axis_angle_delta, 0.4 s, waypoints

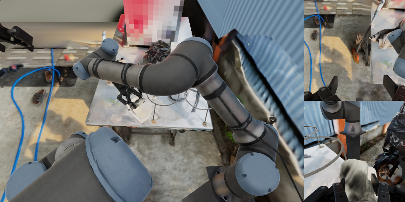R 377 28 91, -66 -62 -43, -68 73 0, 52. L 371 417 417, 46 1 -89, 1 -100 0, 88. Camera -118 6 753, 61 -5 -79, -5 -100 3

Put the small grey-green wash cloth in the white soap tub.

right position: -0.2 -0.5 -1.3; rotation: -0.68 0.73 0.03 0.6; gripper: 1.2
